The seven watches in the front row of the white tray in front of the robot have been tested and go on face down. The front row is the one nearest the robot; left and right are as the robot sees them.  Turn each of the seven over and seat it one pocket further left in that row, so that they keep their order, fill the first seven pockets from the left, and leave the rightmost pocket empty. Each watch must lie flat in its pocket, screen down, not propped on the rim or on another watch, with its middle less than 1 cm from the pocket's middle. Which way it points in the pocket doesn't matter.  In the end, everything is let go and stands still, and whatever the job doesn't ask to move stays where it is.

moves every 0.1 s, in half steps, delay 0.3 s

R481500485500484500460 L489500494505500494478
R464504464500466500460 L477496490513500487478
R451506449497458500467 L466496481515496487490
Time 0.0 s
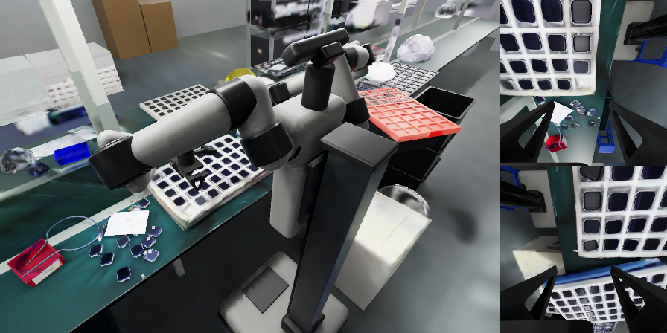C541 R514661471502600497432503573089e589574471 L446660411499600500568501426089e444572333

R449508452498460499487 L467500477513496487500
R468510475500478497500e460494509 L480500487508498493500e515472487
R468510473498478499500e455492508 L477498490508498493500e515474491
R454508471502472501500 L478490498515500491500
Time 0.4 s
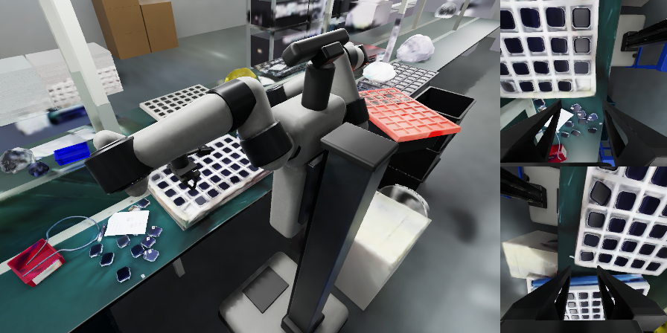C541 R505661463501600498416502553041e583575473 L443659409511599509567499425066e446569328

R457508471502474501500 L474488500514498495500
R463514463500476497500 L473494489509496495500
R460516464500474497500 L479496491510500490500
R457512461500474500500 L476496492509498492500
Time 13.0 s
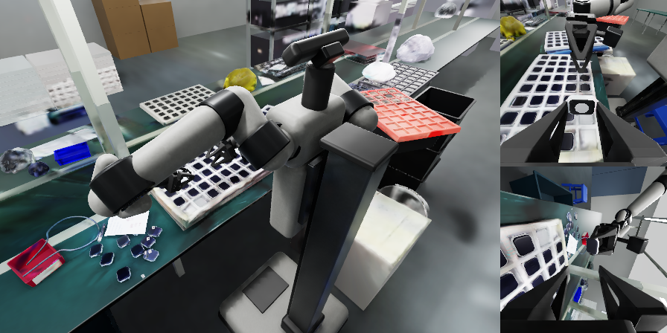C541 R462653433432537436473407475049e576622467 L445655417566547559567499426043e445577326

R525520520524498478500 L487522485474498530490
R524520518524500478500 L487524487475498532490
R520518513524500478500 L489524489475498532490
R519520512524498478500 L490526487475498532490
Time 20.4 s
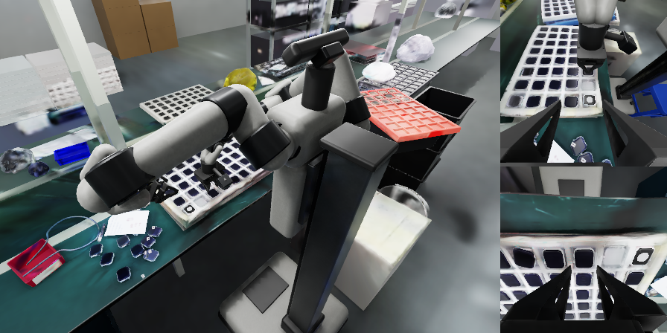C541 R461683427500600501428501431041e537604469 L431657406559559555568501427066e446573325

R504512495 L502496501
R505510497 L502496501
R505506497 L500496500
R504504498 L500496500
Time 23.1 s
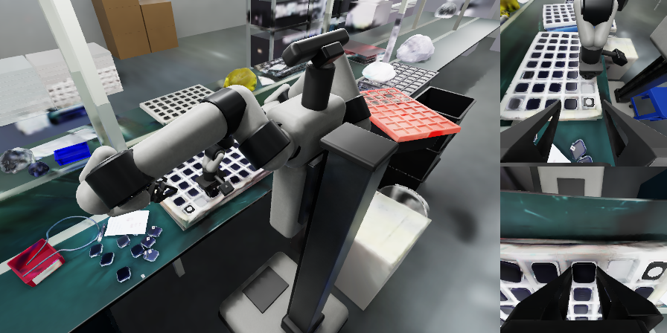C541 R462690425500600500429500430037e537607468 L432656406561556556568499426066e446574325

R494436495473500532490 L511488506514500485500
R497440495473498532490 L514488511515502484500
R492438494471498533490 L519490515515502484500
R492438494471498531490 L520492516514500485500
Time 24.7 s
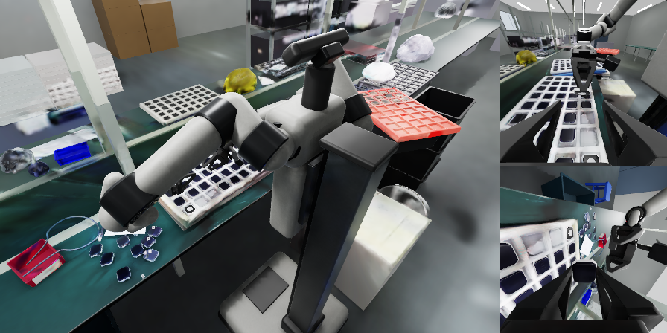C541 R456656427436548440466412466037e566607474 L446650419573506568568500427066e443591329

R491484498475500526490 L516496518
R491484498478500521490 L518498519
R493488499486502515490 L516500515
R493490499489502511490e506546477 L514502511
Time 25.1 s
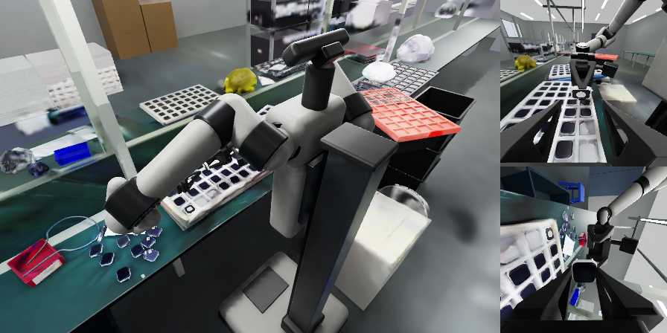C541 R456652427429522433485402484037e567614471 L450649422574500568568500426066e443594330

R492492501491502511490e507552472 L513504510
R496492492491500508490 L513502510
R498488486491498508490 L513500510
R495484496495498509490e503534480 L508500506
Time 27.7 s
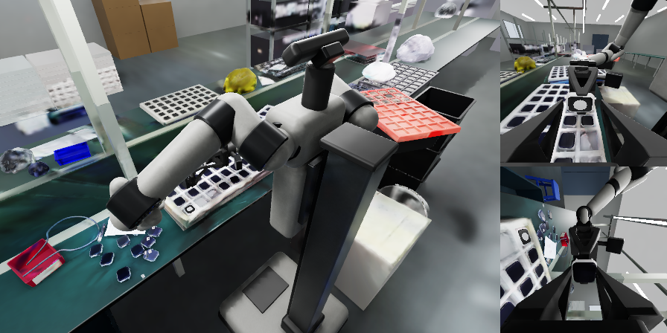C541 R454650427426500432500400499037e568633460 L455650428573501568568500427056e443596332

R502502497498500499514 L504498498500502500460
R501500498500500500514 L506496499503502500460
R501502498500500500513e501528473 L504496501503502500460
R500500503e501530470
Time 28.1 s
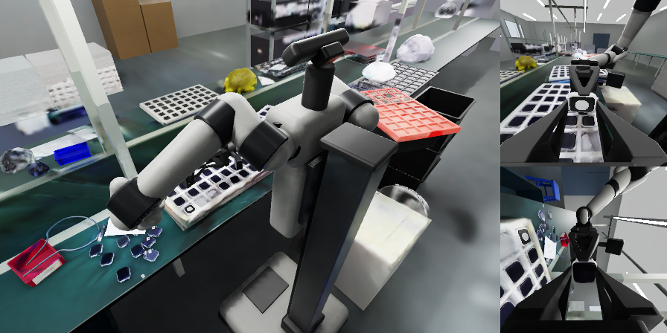C541 R454650427426500432500400499037e569636457 L455650428572501569569499428043e443596332

R509502507 L495500496
R519502515 L493500492
R534502534510500490500 L491502488489500511490
R545504546519500479500 L487504487477500523490
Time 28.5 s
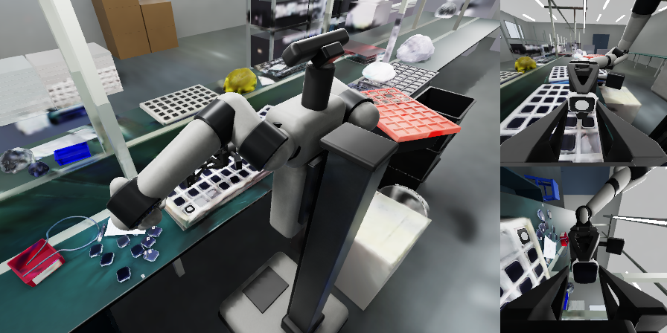C541 R454650426426500432500400500049e570637456 L456650429573500568568500427043e443595332

R547510550527500475500e547456534 L481504488473498532490
R545508553527500478500e541454532 L480506490474498533490
R545512543524500478500 L485512486473498532490
R543516539524500476500 L487514487471496531490
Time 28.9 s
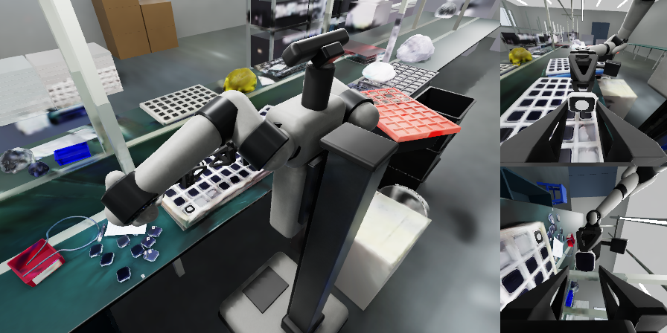C541 R462650433428515433489401490049e576632460 L454651427573519566567500426043e443588330

R537516537524500476500 L487516490474498530490
R536516536526500477500 L486518489475498532490
R535518527524498478500 L489520489474498530490
R534520524524498478500 L491520488474498530490
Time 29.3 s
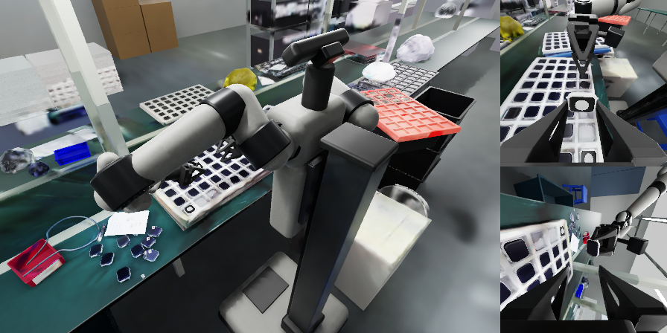C541 R470653440432537437473407475049e583621466 L453654424566547559567499426043e444578328

R530520521526498477500 L490522490475498532490
R528520519524498476500 L491524488474498530490
R524518518524498478500 L493524489474498530490
R522520517524500478500 L495524493475500532490
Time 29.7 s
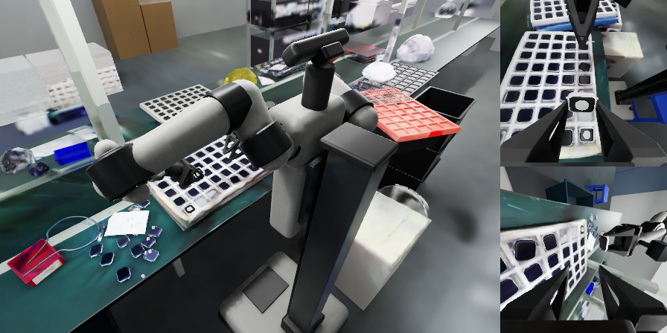C541 R477658445440557444458418461049e586612470 L452660421553570548568499426043e446572328

R519520512524498478500 L500524497477502530490
R517518511524498478500 L498526499475500529490
R513516510524498478500 L498526499475500529490
R511516509523498477500 L500526500477502530490
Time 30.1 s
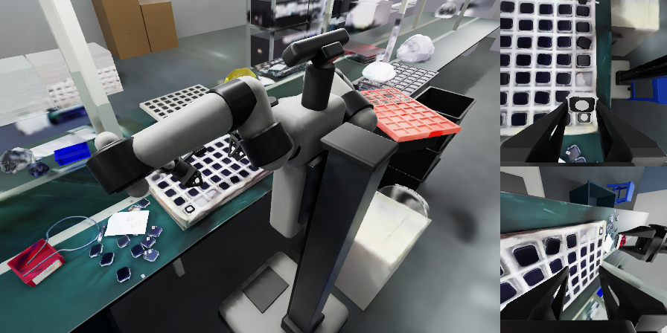C541 R482663447451575454446433449049e587606472 L451666418535588531568498427043e445571330

R508514506522498479500 L502524501478502528490
R505512504523498480500 L500524503479502527490
R502510501523496480500e477494507 L501524506483502522490
R500508503523496480500e471496508 L502524504486500517490
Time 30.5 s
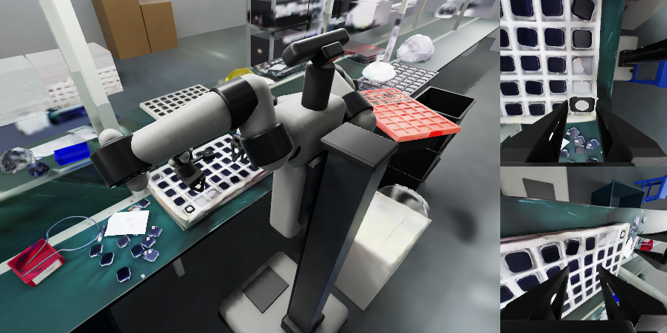C541 R486668449466588467435453440049e585603473 L451672416516598512569498427043e443574337

R496508512525498481500 L499524502489500514490
R499510514524500478500 L497524500491500511490
R497508508513500487500 L496514502498500506490
R493504509512500491500 L496514502
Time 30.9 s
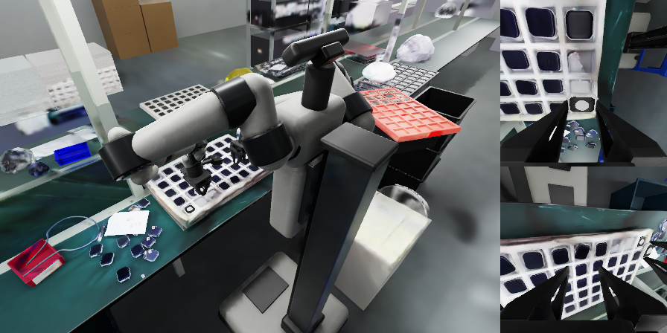C541 R487670449481596482430473434049e581602474 L452677416503600501568498427043e440579346

R497508513514500488500 L496518499
R499508512513500487500 L497520498
R496506515509502492500 L502514501
R497510520508502493500 L502512501
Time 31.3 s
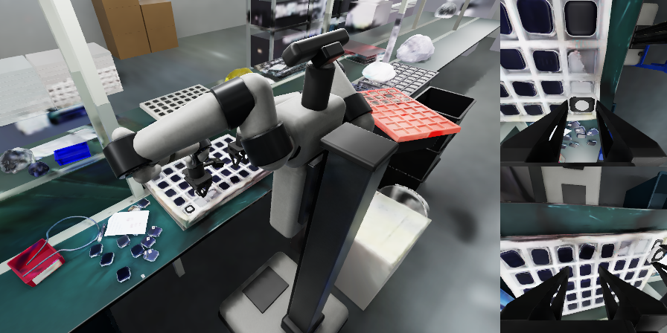C541 R488671447490599490429486431049e577603474 L451679416501600499568499427043e440581348

R500514520509502492500e483494502 L500512500
R501514518510502490500e479492504 L497514500
R497506523511502493500 L497512500
R496508525511502493500 L499510502
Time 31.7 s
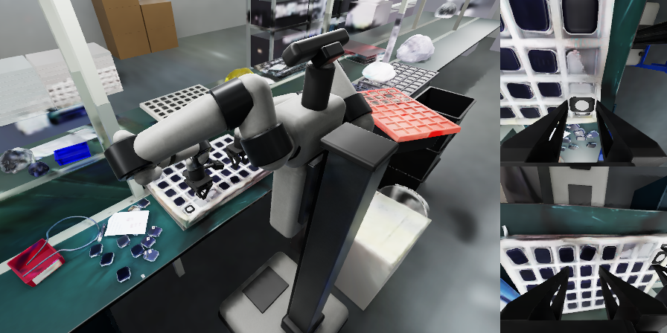C541 R488672446494600494429492430049e575603475 L451681416501600500568499427043e440582349

R498514522509502492500 L500510500
R498512519505504494500 L500508500
R497506520505504497500e490494503 L500506500
R497506520e493494502 L497504500
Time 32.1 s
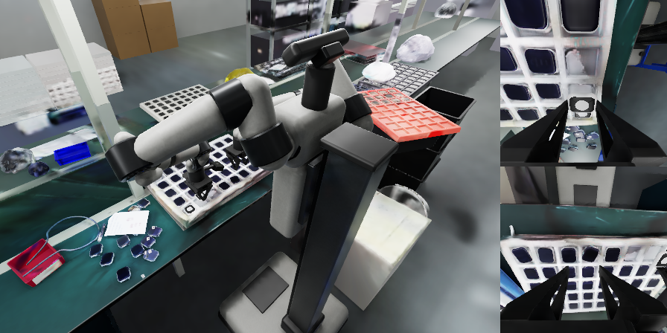C541 R488673447498600498429498430049e572601475 L451683416501600500568499427043e440583349

R496506522 L497504500
R495506519 L497504500
R500506510 L498504499
R500504503
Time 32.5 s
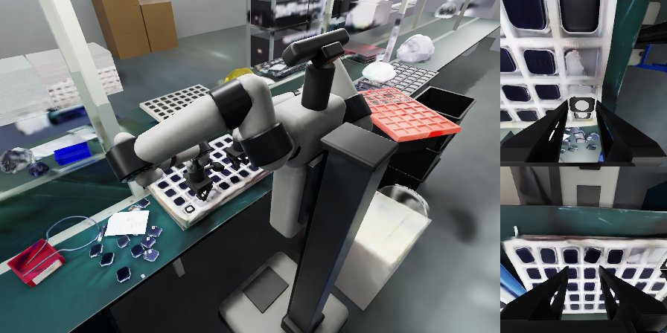C541 R488672448499600501428500431049e571601475 L451683416501600500568499427043e440584349

R499502504
hold
hold
hold
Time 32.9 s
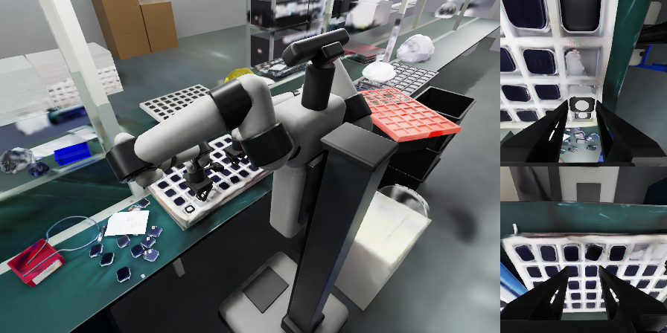C541 R488673449500600501428500431049e571601475 L451683416501600500568500427043e440584349

hold
L498506499
L498512499500498500490
L498516499
L502518501
Re495482503 L500516503
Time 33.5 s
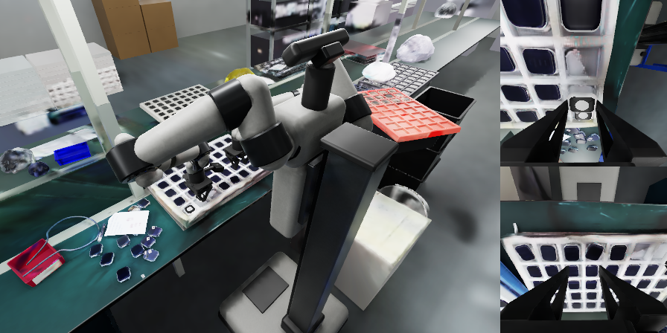C541 R488673450500600501428501431049e571601475 L451685416500600500568500427043e440585349

Re493478505 L502514504
L502510504
R496498499 L502506504
L502502504500500500514
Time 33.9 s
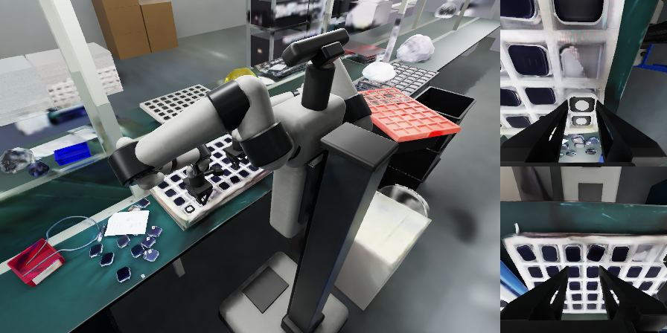C541 R488674450501600502428502430049e571600476 L451688415500600499569499427043e440587350

L503502502
L504496501
Re496484502 L507492498498500499496
Re496484502 L502480497
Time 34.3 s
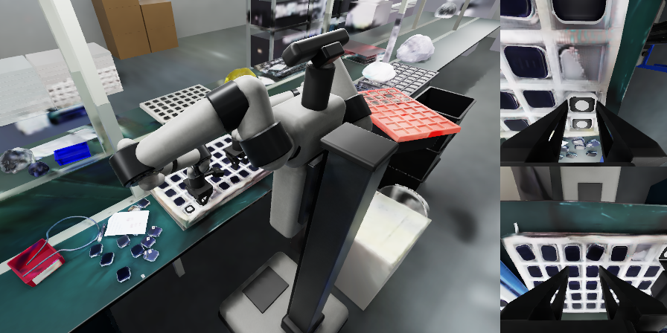C541 R488673450500600501428501431049e570599476 L451689416500600500568500427047e440588350

L502466497
L497450495511498486500
L493444489521498473500
R479498478500500500492 L475444486522496472500
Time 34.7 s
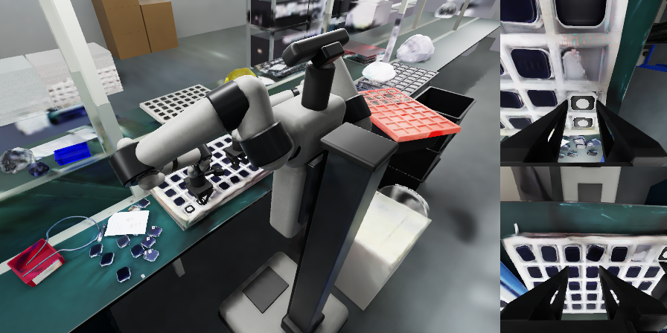C541 R488674449500600501428501431049e569598476 L451686417499600501568501427045e440585347

R458498460500500500492 L478450486522496472500
R468496463498496499495 L489468489512498481500
R471504465e458500498 L490472487512498481523
R464512464e448502495 L492462497522500472523
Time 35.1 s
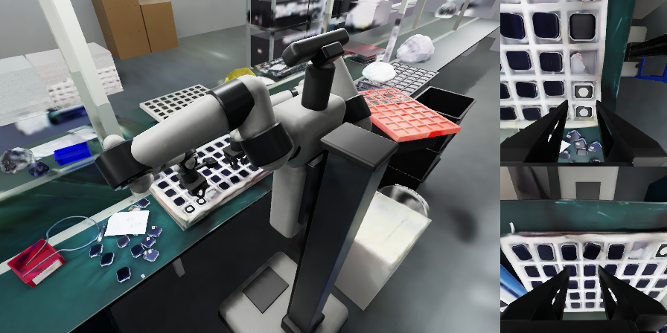C541 R483673446499600501427500431041e566599476 L449675416518596519568501427045e442577337

R455514460 L476456492523498470513
R460514461 L473464486521498470500
R485516480 L490480490512498481500
R495524486e480496497 L492482494513498480500
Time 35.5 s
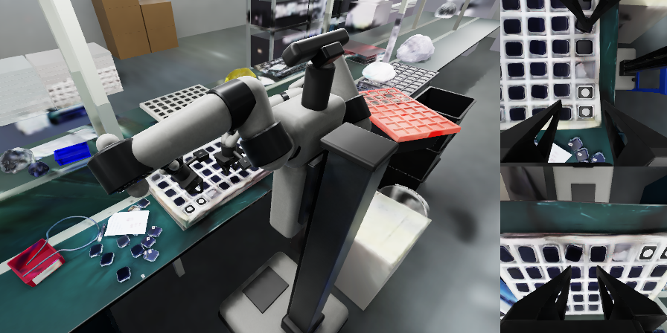C541 R475674438499600499428499431041e557601475 L447668416534588533568501426066e445572330

R497532490e481496495 L493472499521500473500
R495522496 L485480496514500483500
R493510499 L491486493511500483500
R500516500 L497480500517502478500
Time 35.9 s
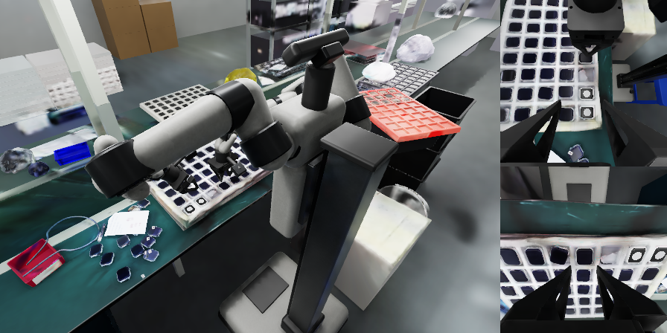C541 R473680435502600500428501431041e552604473 L445662416548576545568501427066e446571327

R502518501 L493482499515500481500
R502512497 L498492496507500488500
R504510495e494492501 L502488501507502491500
R504512498e494492501 L500484503507500491500
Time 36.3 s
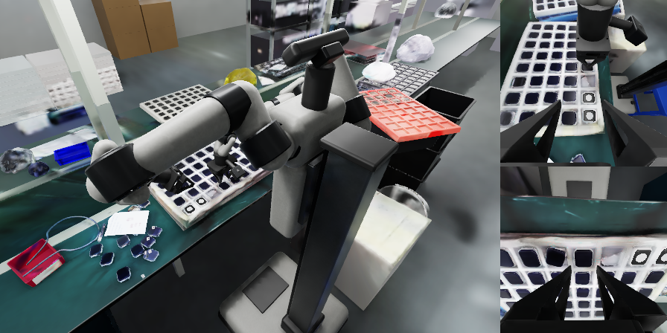C541 R472681436500600501428501431041e550604473 L442660415555565552568500427066e446572326

R502510501 L497486500507500491500
R499508502 L500486500507502491500
R500506500 L497490500503500492500
R502506501 L502494501
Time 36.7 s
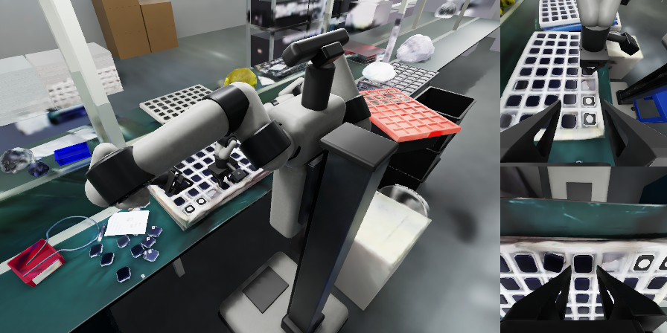C541 R472683435501600500428501431041e550604473 L443658415559558555568500427066e446574326

R502508501 L500496500
R502508501 L500494500
R503504500 L499494502
R503504500 L500494503
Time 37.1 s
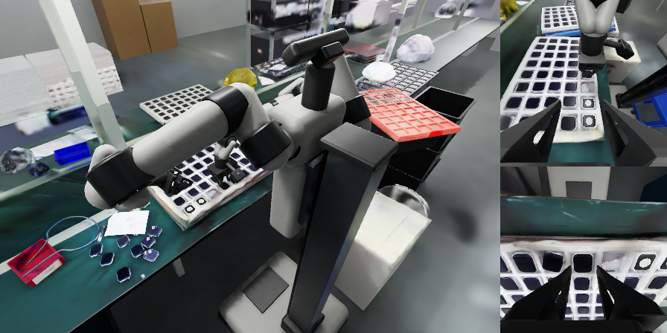C541 R472684435500600501428501431041e549604473 L442657415560556557568500427066e446574326

R502504497
R502504497
R504504498
R503504500
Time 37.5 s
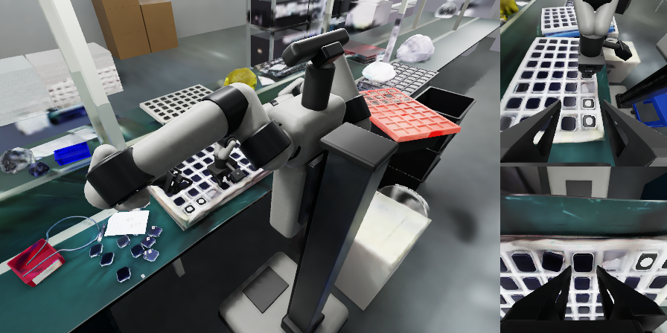C541 R472684436500600501428501431041e549604473 L442657415561556556568499427066e446574326

hold
hold
hold
hold
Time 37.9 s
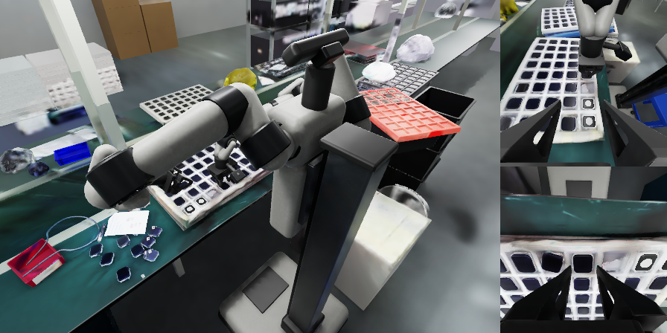C541 R472684436500600501428501431041e549604472 L442656415561556556568499427066e446574326

R501506498
R503512500
R503518500
R501520498
R498518499
R500516497
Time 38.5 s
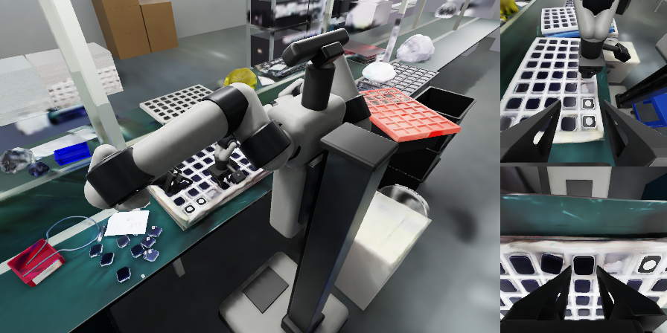C541 R472686436500600501428501431041e549605472 L442656415561556556568499427066e446574326

R501512498
R501508498
R501506498500500500460
R503504500500500500460
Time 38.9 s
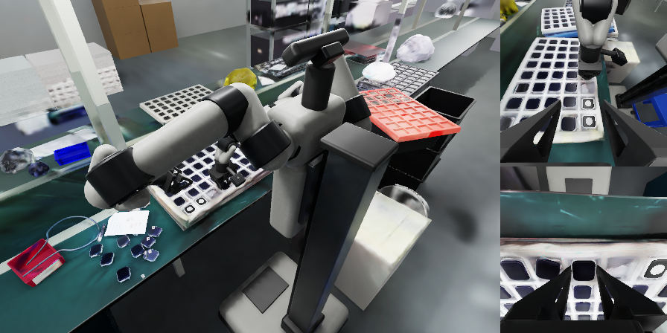C541 R472689436500600501428501431041e549607472 L442656415561556556568499427066e446574326

R500498500500500500464
R499494502500500500464
R499480502500500500464
R499466502
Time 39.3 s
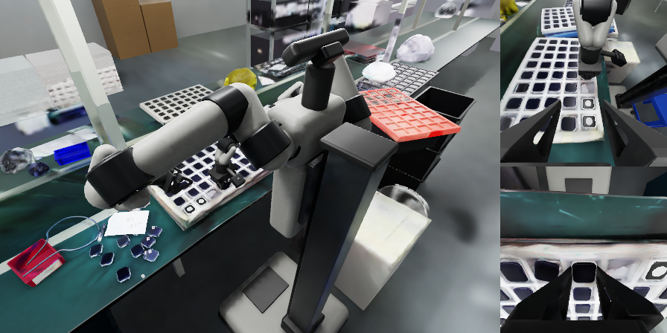C541 R472690436500600501428501431037e549607472 L442656415561556556568499427066e446574326

R495452496487498513490 L502494501507500495500
R491438493476498527490 L505486504513500487500
R492436497473498532490 L508488506515500484500
R498440493473498532490 L514492508514500485500
R494438488470498532490 L520492516515502484500
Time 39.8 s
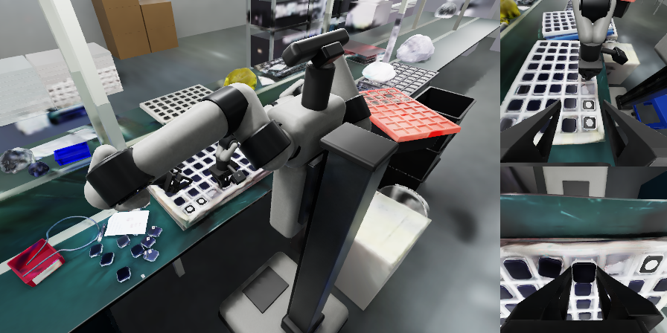C541 R471684436492599493427490432037e553604473 L442654416563551559568500427066e445575326

R493438489471498531490 L524492518515502484500
R494444488471496531490 L524494521514500483500
R494442488470496532490 L527494521514500483500
R493444489473498532490 L527496524515500484500
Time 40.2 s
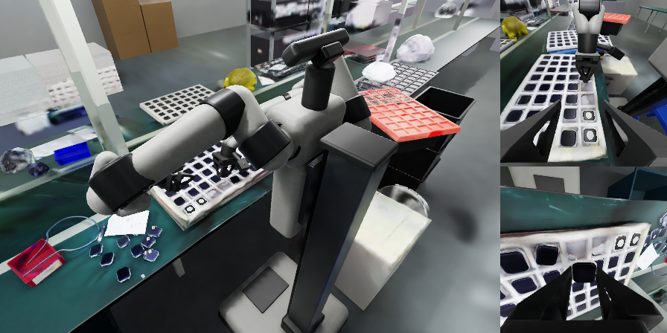C541 R470674438471592475432462437037e564600475 L445652418568537563568500427066e445579327

R494448488473498532490 L530496526515500484500
R492448484470496532490 L530498526515500484500
R493450487471496531490 L529498525515502484500
R492456491473496532490 L527498524514502485500
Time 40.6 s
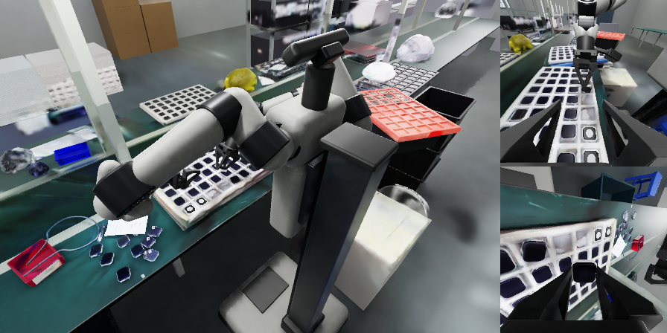C541 R469666439453577458443436448037e571599476 L450650423571523567568500427066e444585329

R494464495474498530490 L529498525514500485500
R495472496472500529490 L526500523511500489500
R496480505473500527490 L524502521509500489500
R495484503472500526490 L519500518506498492500
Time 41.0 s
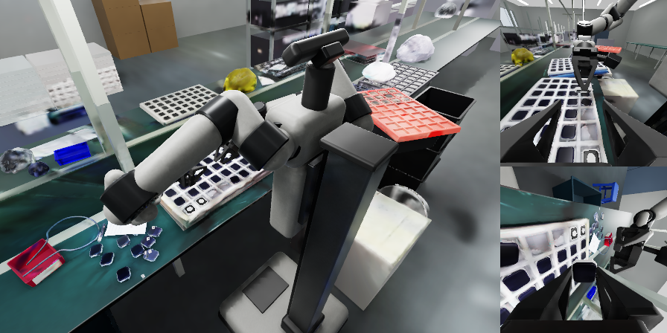C541 R466656436438554442462416462037e575603475 L456649429573508568568500427066e443592331

R493482502471500528490 L518498516507498495500
R492482497473500527490 L516500518
R494488498478500521490 L518502519
R495492496486500515490e503552477 L516504512
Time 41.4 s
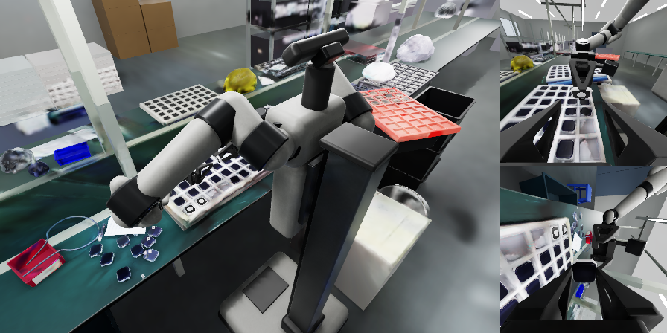C541 R466652438430528434481404480037e576610472 L459649432574501568568500426066e443596333

R494492498491500511490e507554475 L514504511
R499492489490500510490 L514504511
R498486480490496510490 L514502511
R496482489491498511490 L514502508
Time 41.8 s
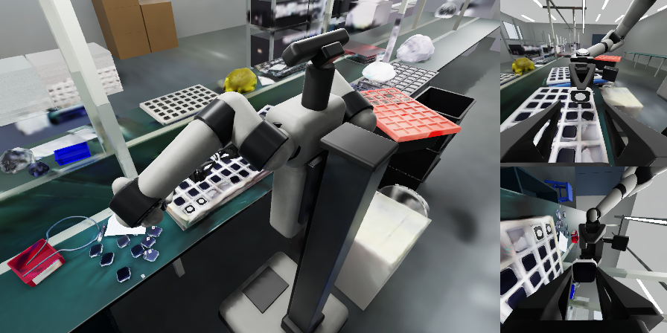C541 R465652440426512434492401491037e576618469 L461649435573500568568500427066e443598334

R495484496497498508490e504540475 L509504505
R496490502498500506490e506546469 L509504505
R498492486495498506490 L509504507
R498482476494496508490 L511502509
